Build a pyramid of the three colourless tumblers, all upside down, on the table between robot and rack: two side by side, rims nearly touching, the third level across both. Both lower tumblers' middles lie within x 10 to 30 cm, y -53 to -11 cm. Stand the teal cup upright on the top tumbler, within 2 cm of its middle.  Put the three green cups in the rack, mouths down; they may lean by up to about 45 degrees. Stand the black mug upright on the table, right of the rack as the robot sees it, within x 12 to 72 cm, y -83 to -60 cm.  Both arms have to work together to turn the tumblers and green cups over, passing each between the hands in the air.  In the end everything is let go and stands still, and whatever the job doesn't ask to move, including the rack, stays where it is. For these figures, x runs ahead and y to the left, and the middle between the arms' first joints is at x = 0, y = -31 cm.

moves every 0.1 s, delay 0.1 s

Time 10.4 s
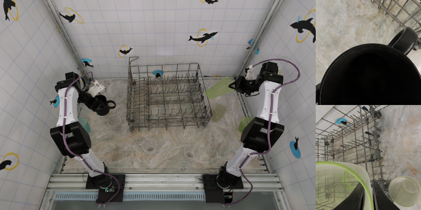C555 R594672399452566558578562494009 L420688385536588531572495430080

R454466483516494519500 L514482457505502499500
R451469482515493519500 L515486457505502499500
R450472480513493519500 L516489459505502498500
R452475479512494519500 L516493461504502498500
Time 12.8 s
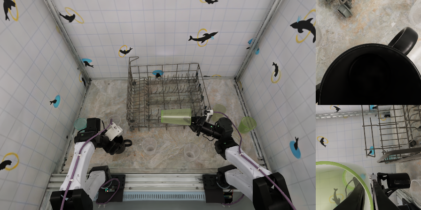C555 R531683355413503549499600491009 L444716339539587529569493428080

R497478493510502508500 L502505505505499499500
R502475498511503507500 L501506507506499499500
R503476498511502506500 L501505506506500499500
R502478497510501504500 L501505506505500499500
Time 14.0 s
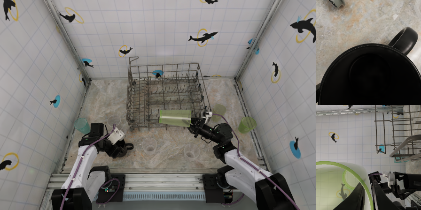C555 R529678352414492550491600500009 L445725338539587529570493429080

R500502501 L501498505504500499500
R500502501 L501498504504500499500
R500502501 L501498504503500499500
R500502500 L501498504503500499500
R500502500 L501498503503500499500
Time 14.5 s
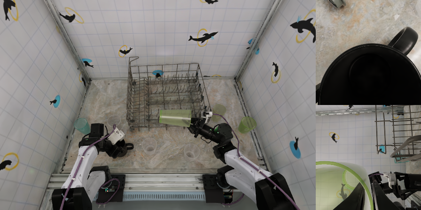C555 R529678353414492550491600500009 L445725338539587530570493429080

R500502500 L501498503503500499500
R500502500 L502498502
R500502500 L502498501
R500502500 L501498501
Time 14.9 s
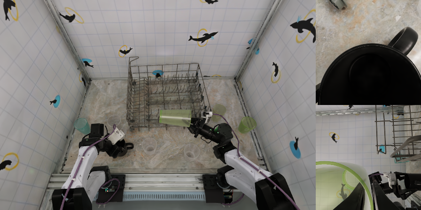C555 R529678353414492550491600500009 L444725339539587531570495429080

R500502500 L501498501
R500502500 L501498501
R500502500 L502498501
R500502500 L502498501
L501499501
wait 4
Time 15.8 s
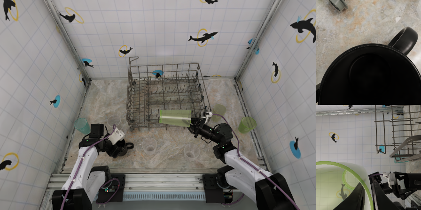C555 R529678353414492550491600499009 L445725339539586532570495429080

hold
hold
hold
L500500500500500500516
L500500500500500500516
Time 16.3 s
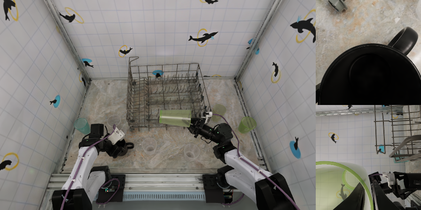C555 R529678353414493550491600499009 L445724339540586532570495428083

L500501499499500500510
L498503497
L498503496
L498503496
L497495483493500500500
L497487470488500498500
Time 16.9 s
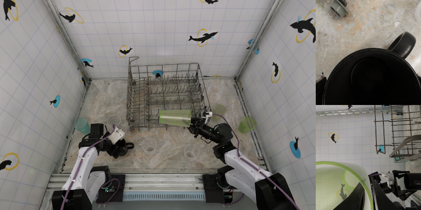C555 R529678353414493550491600499009 L445724340541585534569495428095

L497484469488500498500
L498472476493502497500
L498465482497502496500
L498467487499502496500
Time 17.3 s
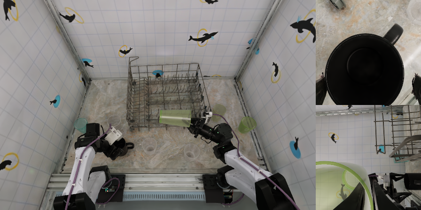C555 R529679353414493550491600499009 L443718336541586530571490430095

L508468496501499491500
L517470503501497486500
L517476505501496486500
L522476509500492483500
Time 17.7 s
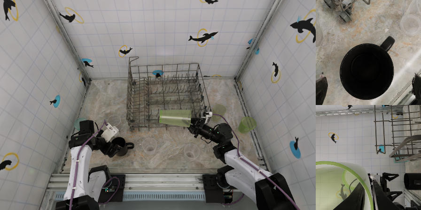C555 R529679353414493550491600499009 L444708337546582535572488432095

L528477511498490480500
L533474514497488477500
L533471517498486476500
L531469517498484475500
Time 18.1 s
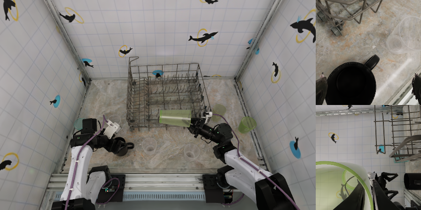C555 R529679353414493550491600499009 L451703339557574536574473438095

L529469516498484474500
L527473513495483473500
L525478509491483473500
L525480507490484473500
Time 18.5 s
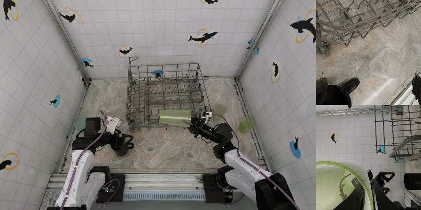C555 R529679353414493550491600499009 L459695343567561543574455450095

L524478508490484474500
L524476510492484473500
L524474512492484473500
L522473515493483473500
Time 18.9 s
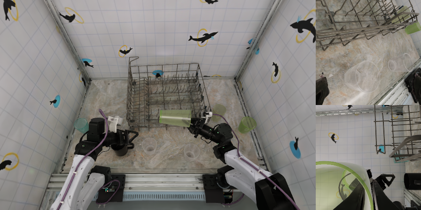C555 R529679353414493550491600499009 L467690343575548546565433465095

L521471519494481474500
L519471522496480474500
L518469524497479473500
L515468526497477472500
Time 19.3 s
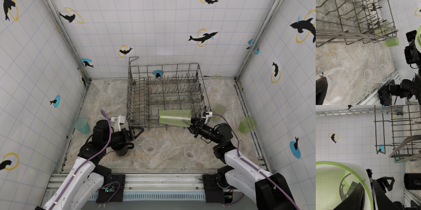C555 R529679353414493550491600499009 L475685344580535549550416479095

L513465526498477471500
L512463526498476471500
L509463525499476471500
L503469522500480477500
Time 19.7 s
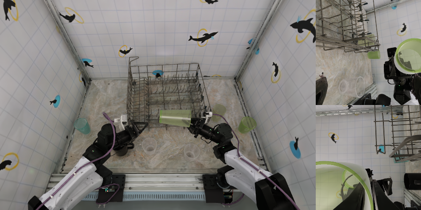C555 R529679353414493550491600499009 L482679347579520558531405490095

L500473522500481479500
L499474520500482480500
L501475516500484481500
L499479514501486484500
